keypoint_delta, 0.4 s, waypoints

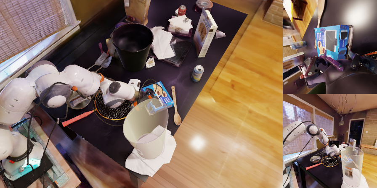R 47 1131 669, 56 79 26, -72 61 -32, 88. Camera 1174, 0 85 53, 100 0 0

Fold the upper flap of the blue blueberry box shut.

R510505504504496502499503499
